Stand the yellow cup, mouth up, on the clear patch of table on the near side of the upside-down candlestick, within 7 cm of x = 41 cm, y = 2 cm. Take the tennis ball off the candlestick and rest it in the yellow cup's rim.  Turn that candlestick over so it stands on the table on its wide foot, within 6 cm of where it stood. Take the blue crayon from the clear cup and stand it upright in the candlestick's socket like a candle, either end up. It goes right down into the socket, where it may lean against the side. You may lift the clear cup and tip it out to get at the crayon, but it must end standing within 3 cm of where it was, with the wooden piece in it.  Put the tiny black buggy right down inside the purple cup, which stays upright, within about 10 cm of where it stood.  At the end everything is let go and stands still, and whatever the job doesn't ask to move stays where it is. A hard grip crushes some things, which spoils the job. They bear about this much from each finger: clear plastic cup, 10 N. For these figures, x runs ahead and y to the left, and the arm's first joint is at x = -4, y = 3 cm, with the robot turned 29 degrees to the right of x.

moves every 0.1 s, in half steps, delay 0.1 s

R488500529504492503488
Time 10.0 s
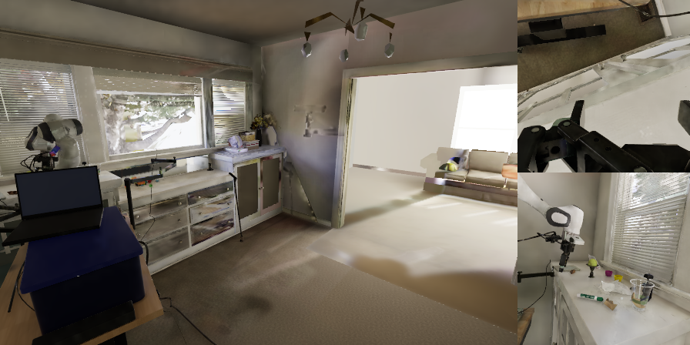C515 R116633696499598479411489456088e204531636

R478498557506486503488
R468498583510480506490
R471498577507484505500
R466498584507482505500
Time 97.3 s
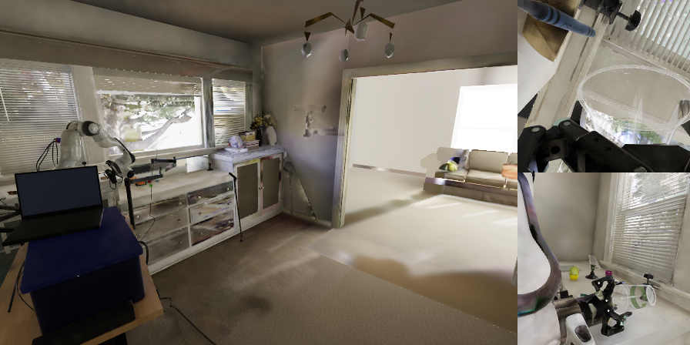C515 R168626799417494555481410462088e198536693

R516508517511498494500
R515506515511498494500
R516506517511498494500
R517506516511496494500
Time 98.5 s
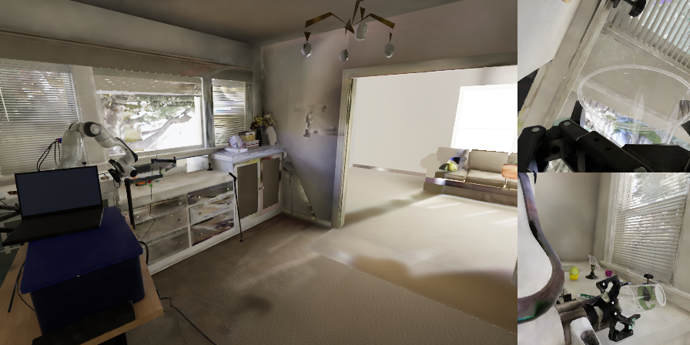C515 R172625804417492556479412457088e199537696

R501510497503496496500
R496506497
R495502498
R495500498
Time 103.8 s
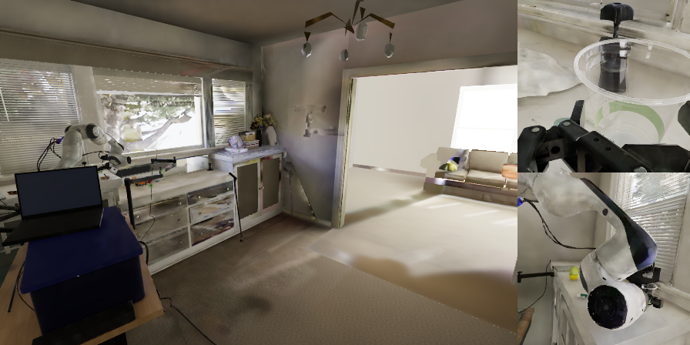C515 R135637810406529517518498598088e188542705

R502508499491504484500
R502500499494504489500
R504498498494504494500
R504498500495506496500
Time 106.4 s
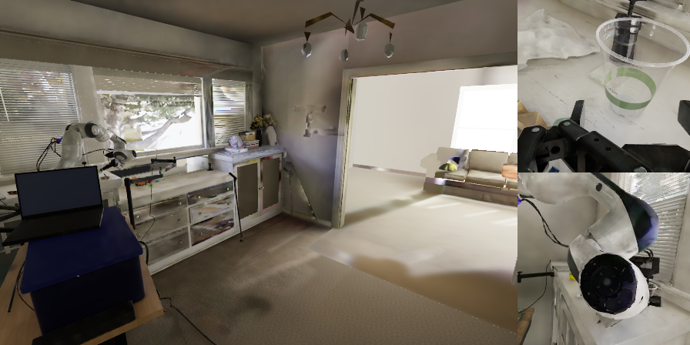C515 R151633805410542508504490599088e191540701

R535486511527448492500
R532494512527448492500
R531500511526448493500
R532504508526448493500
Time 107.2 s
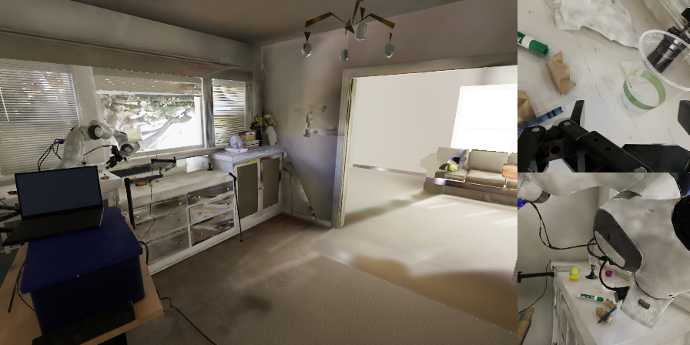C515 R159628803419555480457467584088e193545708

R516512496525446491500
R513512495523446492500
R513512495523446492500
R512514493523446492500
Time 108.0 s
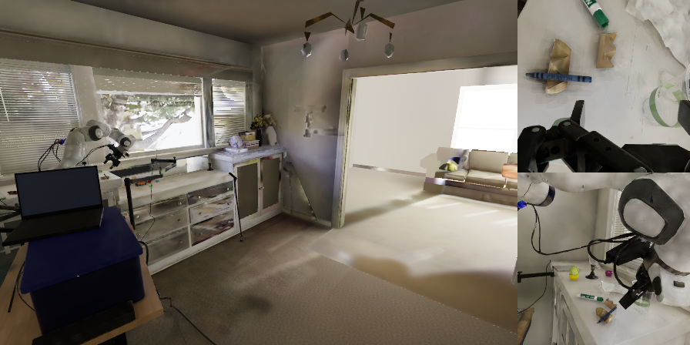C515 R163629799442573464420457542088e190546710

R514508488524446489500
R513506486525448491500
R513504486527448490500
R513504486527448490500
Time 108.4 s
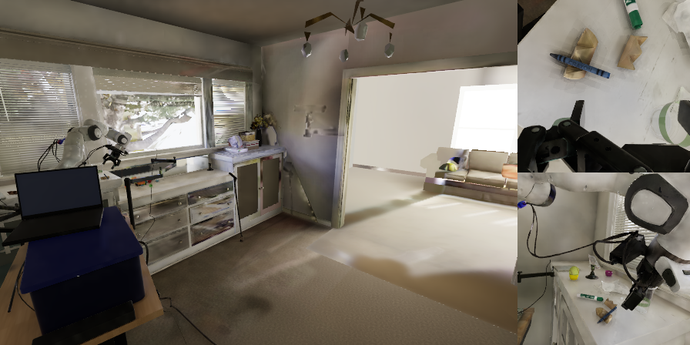C515 R165630797456581460410459515088e188546709

R513506482527450490500
R510508476525450491500
R509512475525450491500
R507514471525450491460
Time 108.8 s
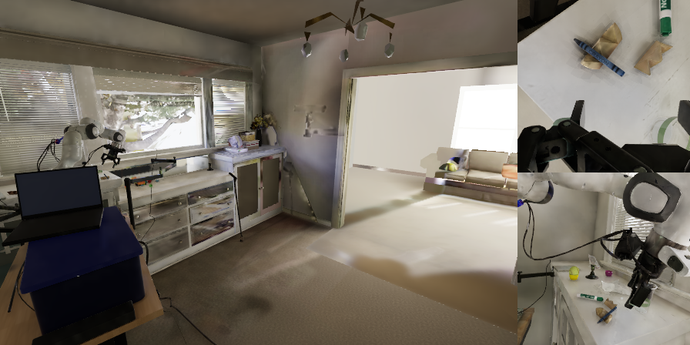C515 R166629797471589464407465488088e186543705

R504516469525450491460
R502518465527448490460
R499518464527448490460
R497518461524448489465
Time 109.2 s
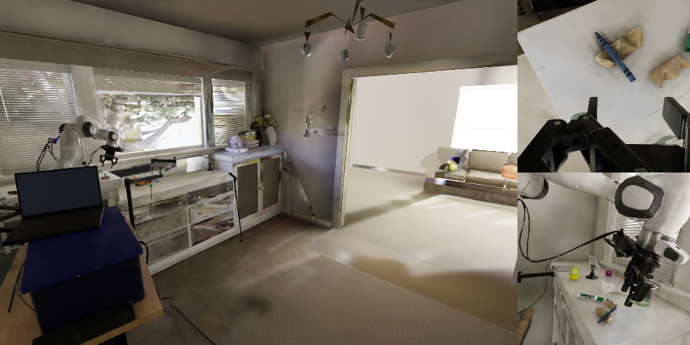C515 R166630795485595471412474461060e184538698

R499518460524450489475
R501516468517464493485
R504516469515466494495
R505516472515466494500
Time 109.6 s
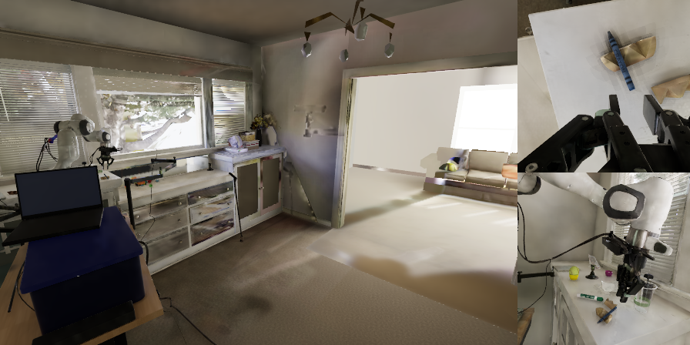C515 R165631791496598481421485441029e184534689

R506516477515468494500
R502516474515466494500
R499516473517466493500
R500516475514466492500
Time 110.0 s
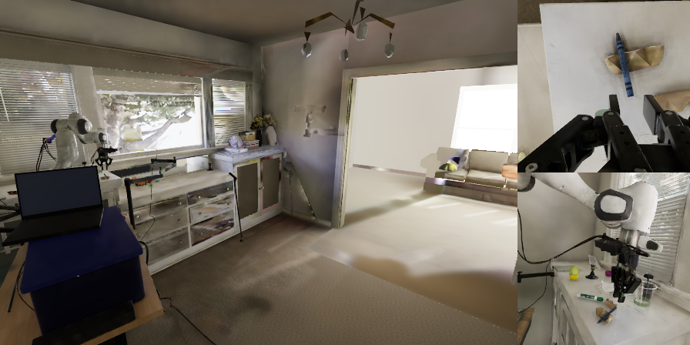C515 R164633789502599490431494428030e184532683

R504512478509476495500
R505510484504484498500
R509508491502492499500
R509508495500494500500
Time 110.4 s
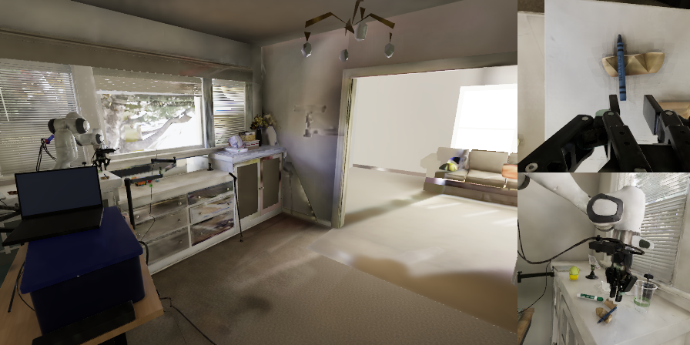C515 R164633787505600496438500421030e185530678

R508508498
R508508498
R507508501
R507506501
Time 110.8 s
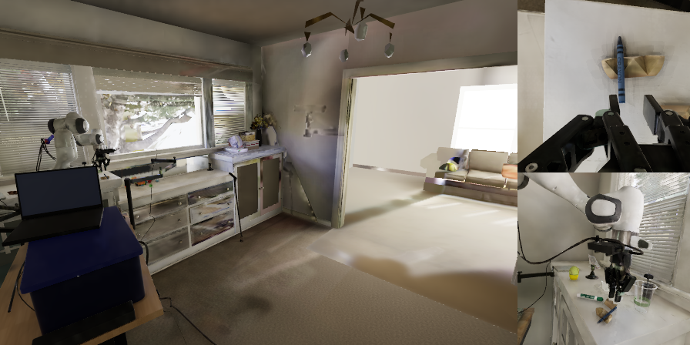C515 R164634786505600496440500420030e185530677

R506504503
R506502503
R504502503
hold
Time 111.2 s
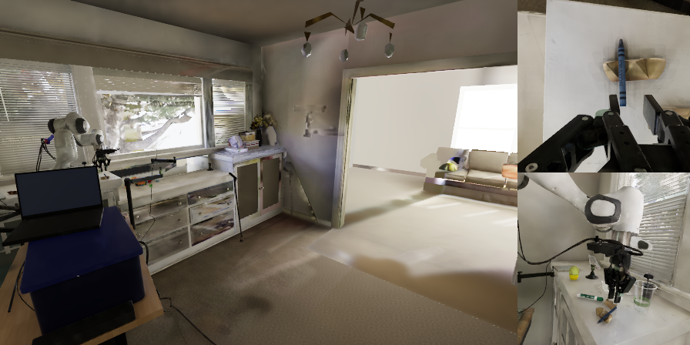C515 R165634786505600496440499420030e185530677

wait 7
R499516503
R501528502
R503536501
R504538498
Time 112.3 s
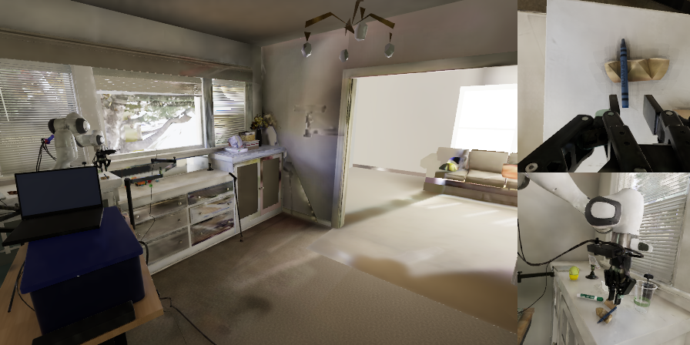C515 R165636786505600496440500420030e185530678

R504532498
R504524498
R504520498
R504516498
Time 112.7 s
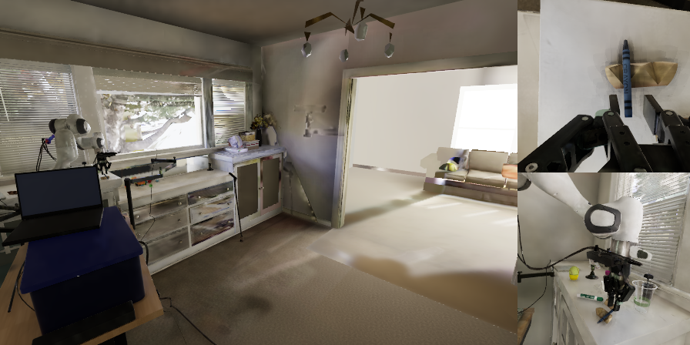C515 R165641786505600495440499420030e185531680

R504516498
R504516498
R502510499
R502506499
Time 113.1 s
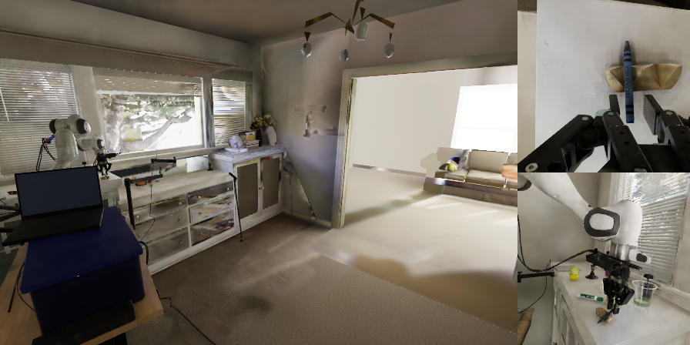C515 R165644786505600495440499420030e184531681

hold
hold
R502500499500500500470
R502500499500500500470
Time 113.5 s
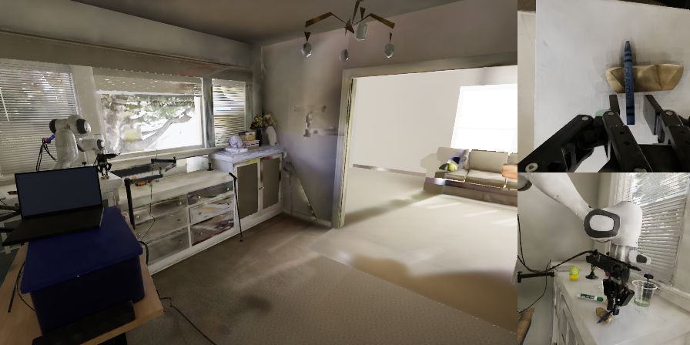C515 R165644786505600495440499420028e184531681

R502500499500498500473
R502498499500498500483
R502498499500500500493
R500498500500500500494
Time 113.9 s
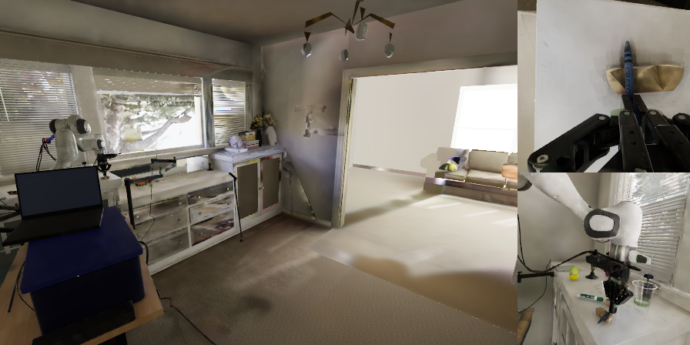C515 R165645786505600495441499420006e184531681

R500498500500500500494
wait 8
R497462499
R496426497503504501494
R485414490505508502494
R475416479507512501494
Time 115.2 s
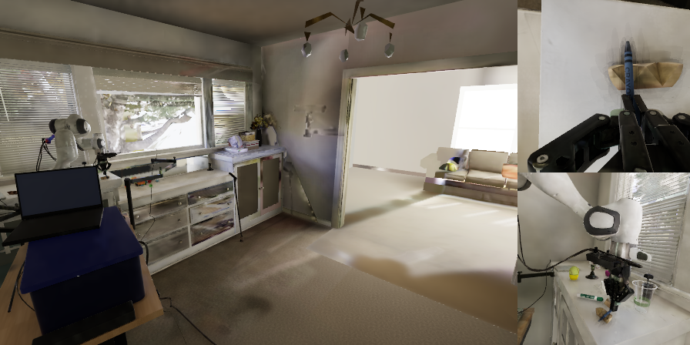C515 R165641787505600497440500420006e185530679

R452434462513520502494
R430454447515526503494
R433474443514526501494
R429482440519528501494
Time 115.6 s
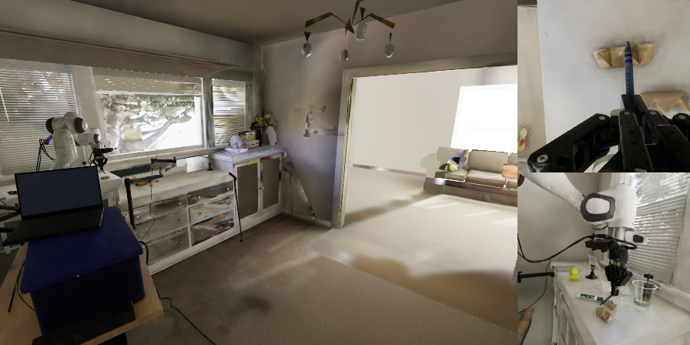C515 R159630784503600503434504425006e186529671

R429482440522530502494
R430482442522530504494
R427478437525530505494
R426476435525532505494
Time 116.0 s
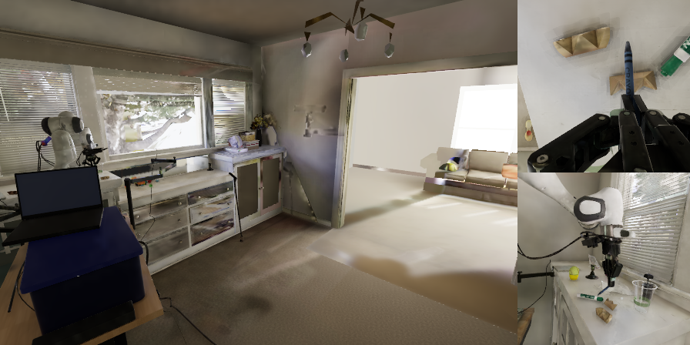C515 R148628778502599512425510435006e187527662

R430478438525532505494
R428478439525532505494
R428478439527534504494
R433478443525532505494
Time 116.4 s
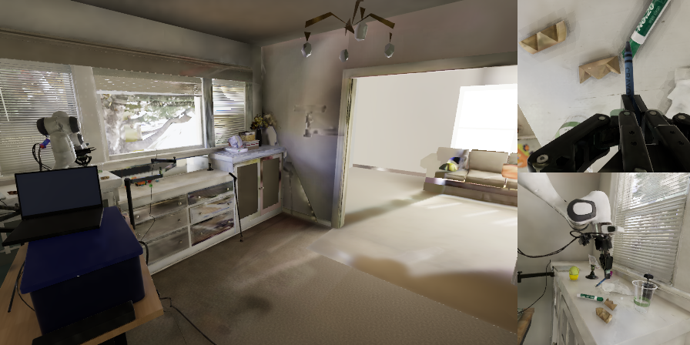C515 R136624770502597524416515448006e188527653

R430478442525532505494
R431476444526532506494
R433478447526532506494
R433478447526532506494
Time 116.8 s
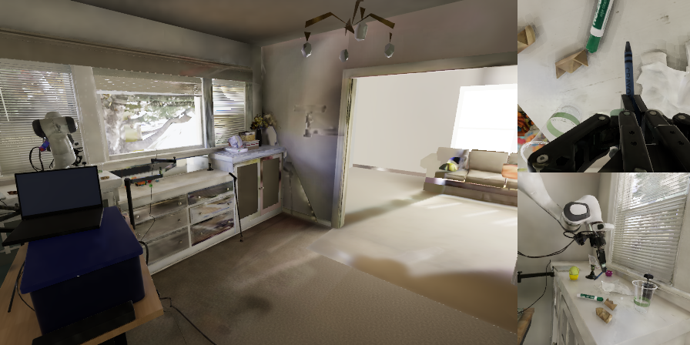C515 R125621762505593535409519462006e188528645

R431476448526534506494
R436476453525532505494
R437476454525534505494
R438474456527536504494
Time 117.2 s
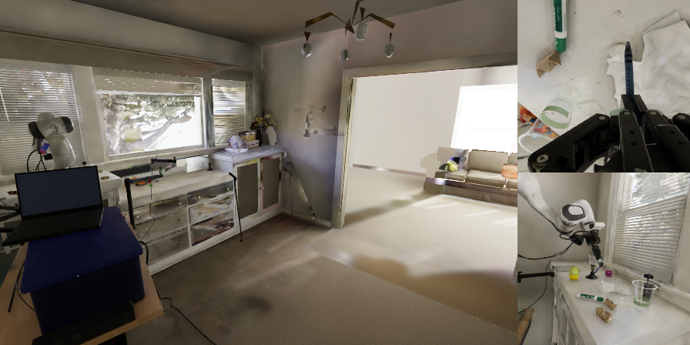C515 R113618754507589546405519477006e186529640

R441472459524536503494
R437466459524536503494
R433464461524536503494
R433464464524534503494
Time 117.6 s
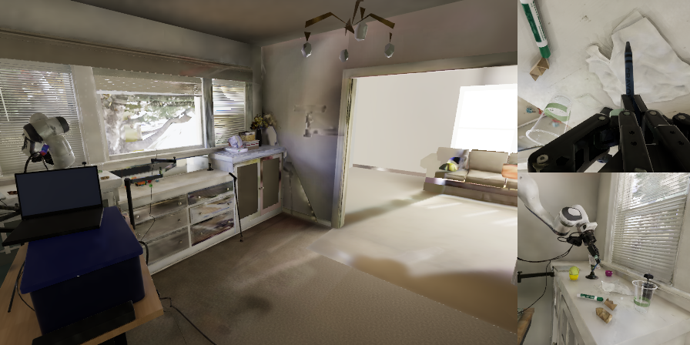C515 R103615746512583555402519494006e183530636

R428464464525536505494
R423468462523536506494
R422470465522534507494
R417472463520534507494
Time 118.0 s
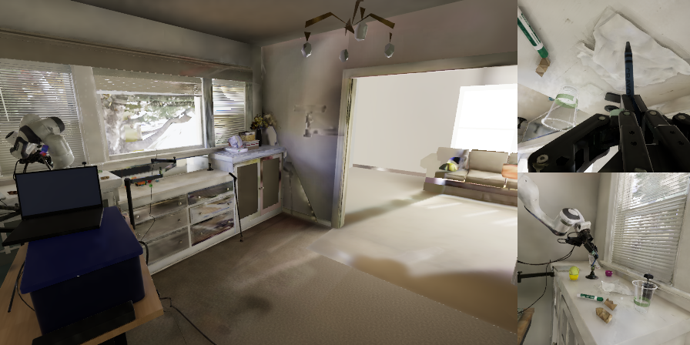C515 R093611739520574564402517511006e178531635

R412470463520534507494
R413472465518534508494
R421474472515530510494
R431476478509526513494
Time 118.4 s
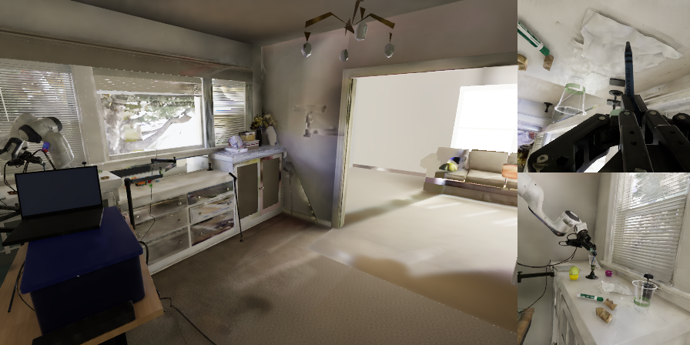C515 R083608732530564571405515527006e170531641

R431472478507526517494e435520510
R437466480509526516494e422538449
R450466475512524509494
R457476466516524505494
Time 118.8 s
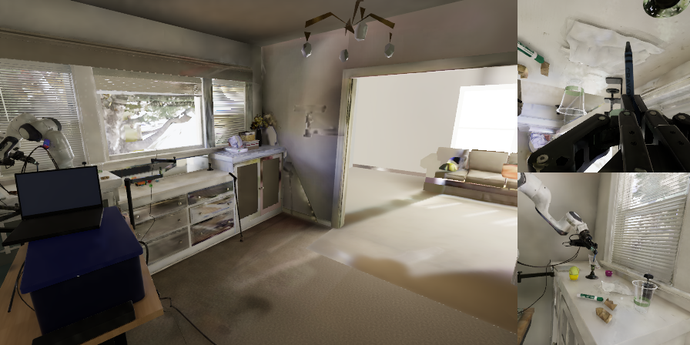C515 R073606729532564570407507536006e163533647

R461484466519524501494
R467488472517522502494
R474494482514520501494
R483498489511516503494
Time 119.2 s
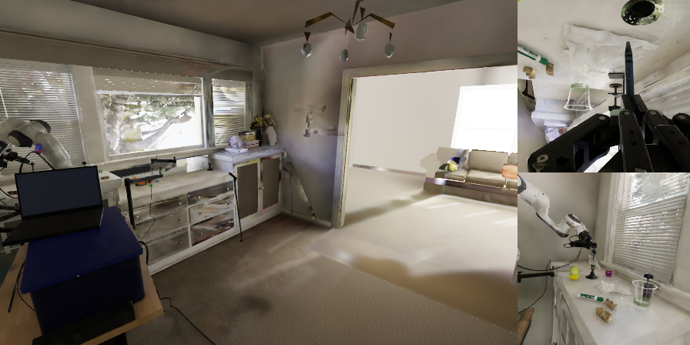C515 R069606726537559572410504543006e154538638

R488500491506514503494
R490502490505514504494
R487502489504514507494
R486504487504512507494
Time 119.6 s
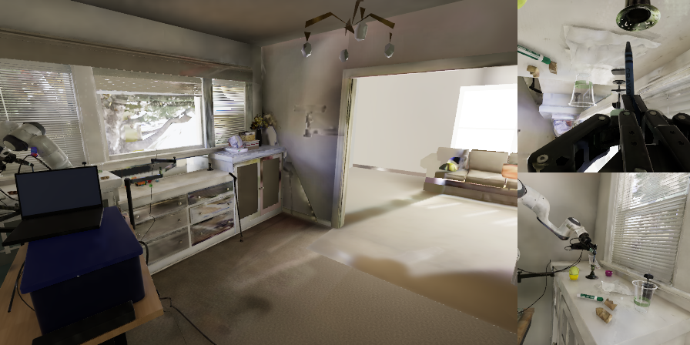C515 R068609726540556573412503547006e149542634

R486500487501512506494
R488494486501510506494
R488490486501508506494
R489486488499508507494
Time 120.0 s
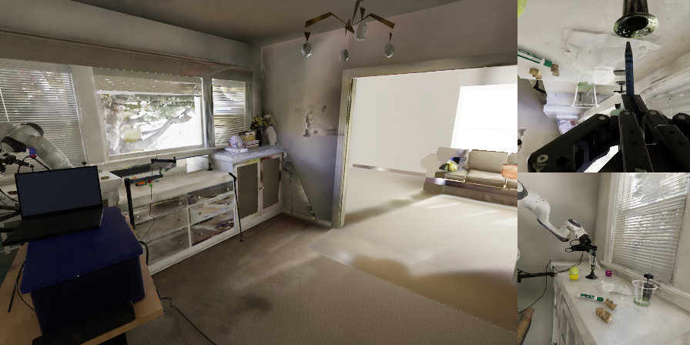C515 R068611726542555573413502549006e147544633

R488486486498506505494
R488486486498506505494
R492488489498506505494
R493492492
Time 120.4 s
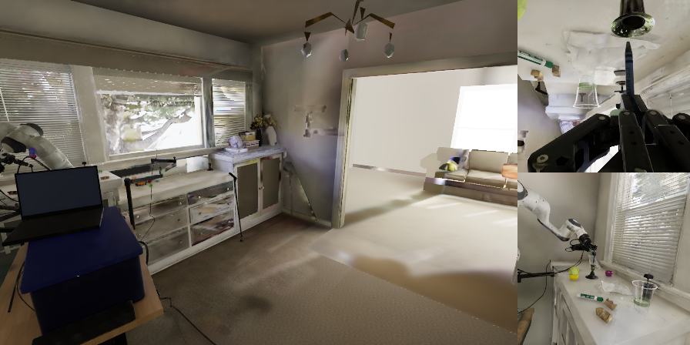C515 R067609725542555572413501550006e147544633

R498498496
hold
hold
hold
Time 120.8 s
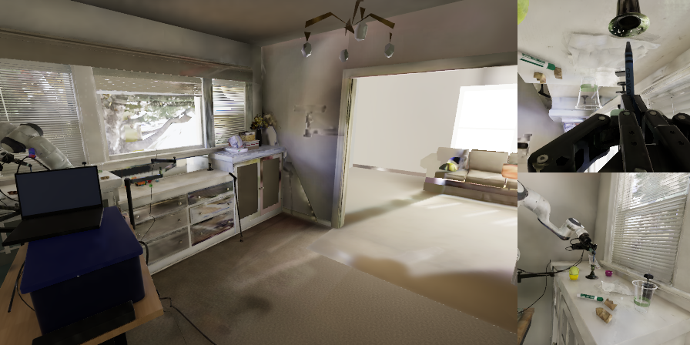C515 R066609724542556571414499551006e147544633

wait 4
R498518501
R496530502
R496540505
R495534507
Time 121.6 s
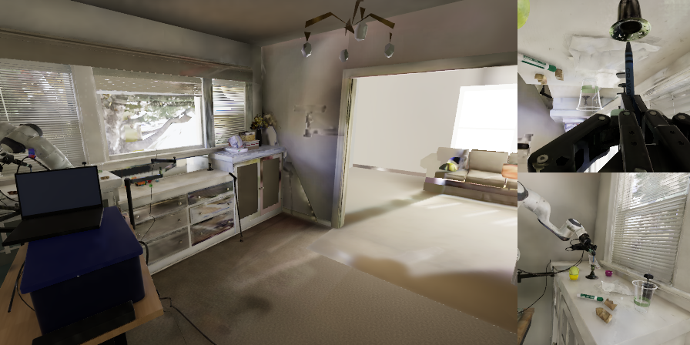C515 R066610723543556571415500552006e146545633

R495534507
R495532507
R494530506
R494530506
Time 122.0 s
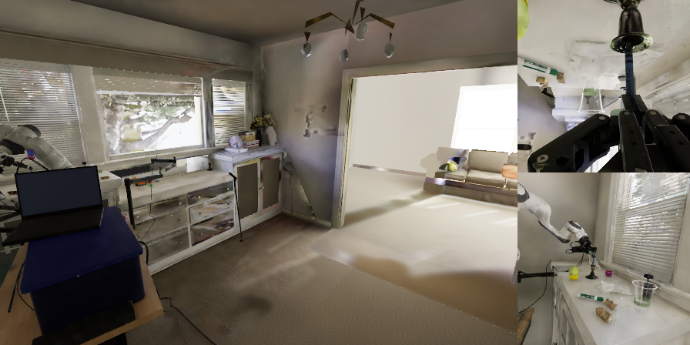C515 R066614724544555570415500553006e144546632

R494530506
R495530507
R495528507
R495522507
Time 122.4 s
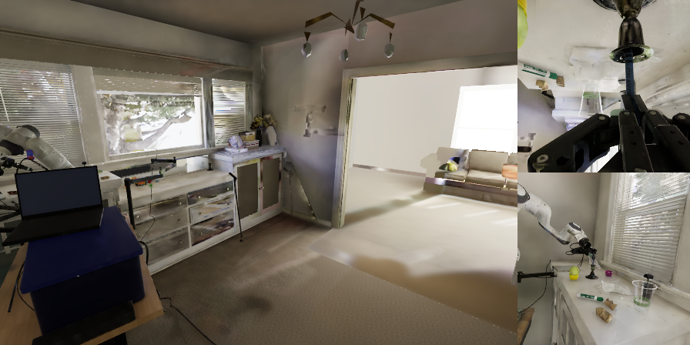C515 R066617724544555571415501553006e143547631

R496516505
R496512505
R496510505
R496510505
R496510505
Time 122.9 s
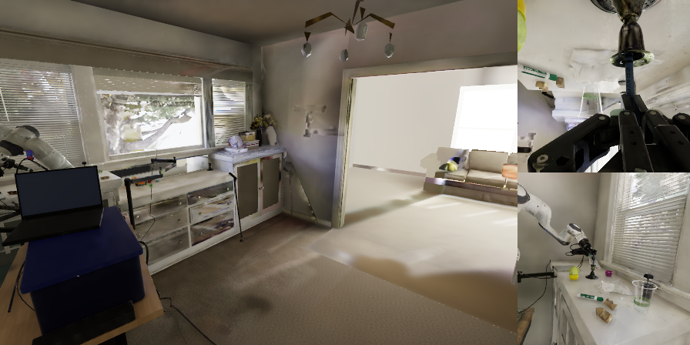C515 R066618724544555571415500553006e143548631

R497508504
R499504503
hold
hold
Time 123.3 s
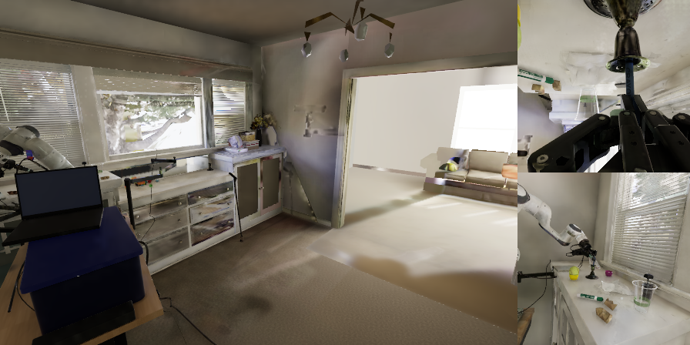C515 R065620724543556571414500552006e143548631

hold
hold
hold
hold
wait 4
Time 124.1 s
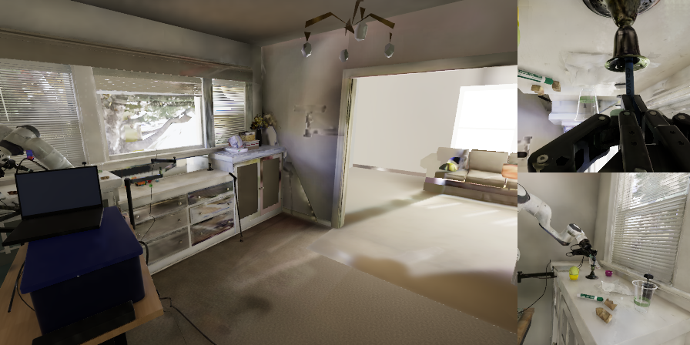C515 R065619725542556571414499552006e143547631

R501500497501498497539
R501500497501498497539
R502500499501498497537
R501498502502500499527
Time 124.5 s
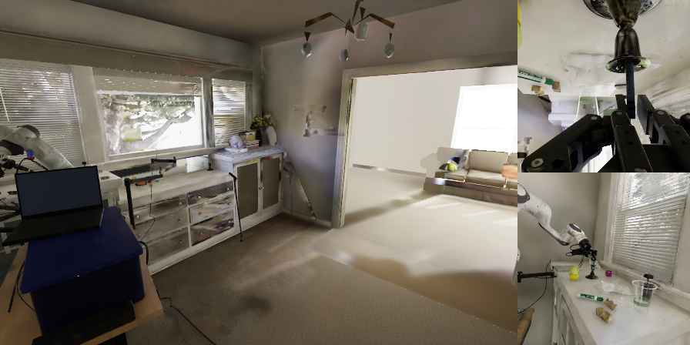C515 R065620724542557571414500551022e143547631

R502498504502500499518
R500496504502500499508
R499498503
hold
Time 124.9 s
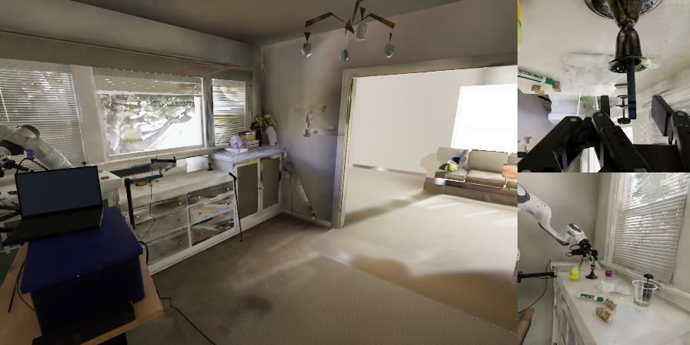C515 R066620724542556571414500551045e143547631

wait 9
R500460500493500504500
R500420500486500508500
R509408504482500509500
R519412506479500511500
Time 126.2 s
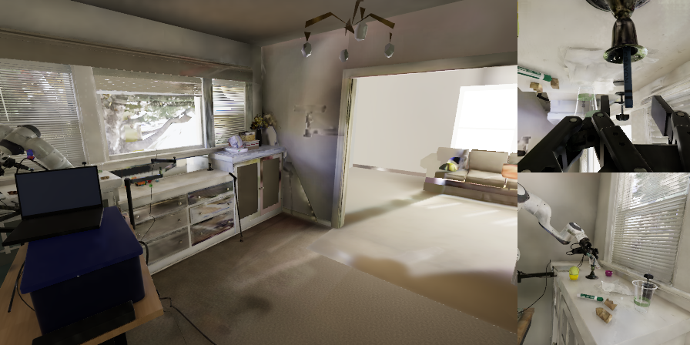C515 R065615725541557571414499551045e145546632

R542442514478500510500
R561468521479500507500e574444553
R579492528480500506500e585442561
R590510531480500506500
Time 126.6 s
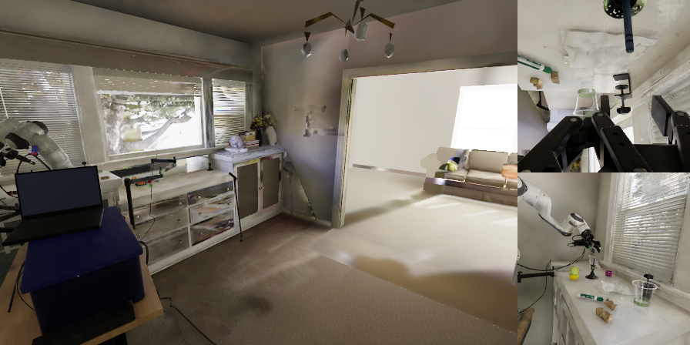C515 R070604729539563567415497552045e153539638

R590522533479498507500
R564530522480496509500
R560540522478496510500
R559542525481498510500
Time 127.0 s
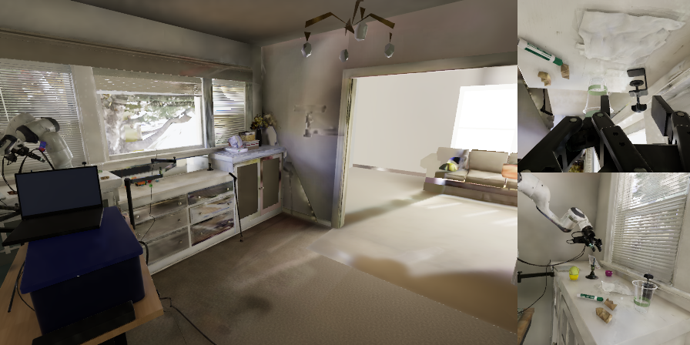C515 R083602735538568563415499552045e164532644

R571530535482498509500
R556518524488498507500
R562508526489500508500
R568504525487500509500
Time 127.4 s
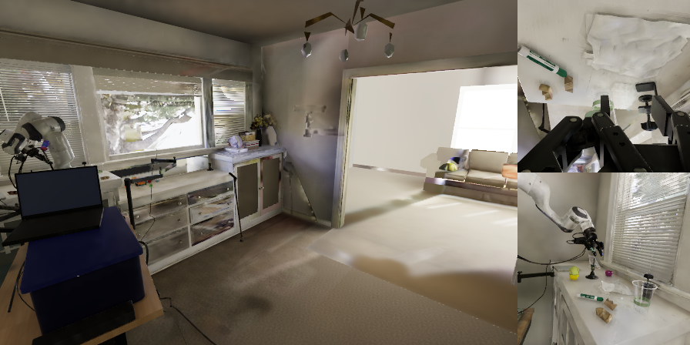C515 R091608742534575557414500552045e171530646

R580506530485500510500
R567502523490500510500
R568506525488500511500
R570510524484500513500
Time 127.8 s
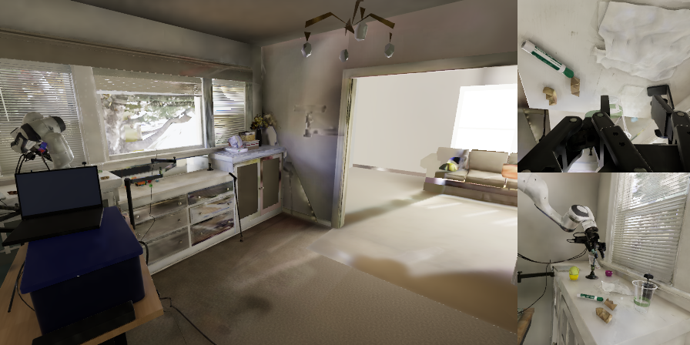C515 R101610747532580551415501552045e173530643

R579514528481500515500
R561510521484500513500
R562512523483498516500
R564516522480498518500
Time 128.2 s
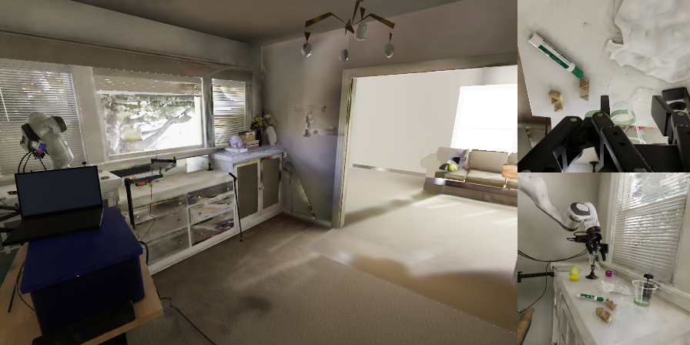C515 R111612753528585544415501552045e176530641

R573520526476498520500
R556514520482500517500
R555516522482500517500
R555520522478498519500
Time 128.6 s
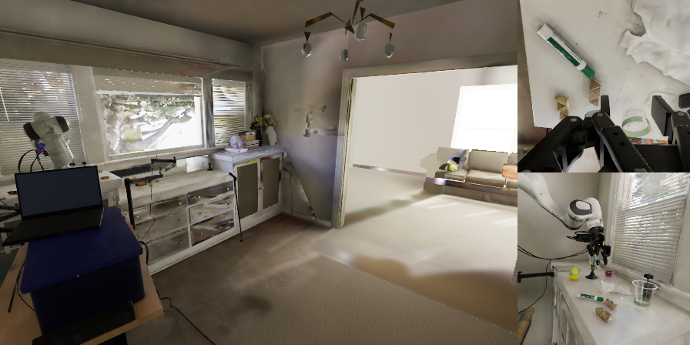C515 R122615758523591535415501553045e178529642

R563526528475498520500
R547522525478498519500
R547524529476500520500
R549528533475500520500
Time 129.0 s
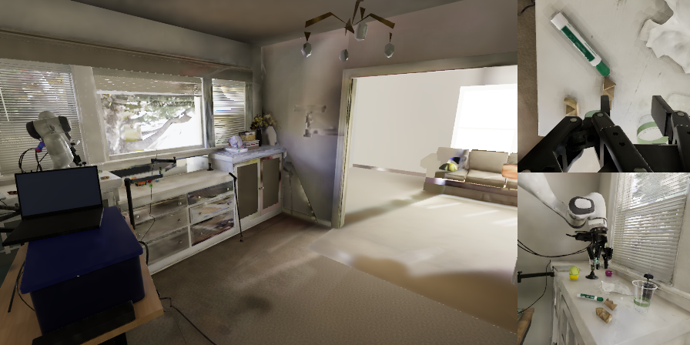C515 R132618762517595525415502552045e180529645

R558530539472500524500
R543520534478500519500
R546518539475500520500
R544518540471500522500
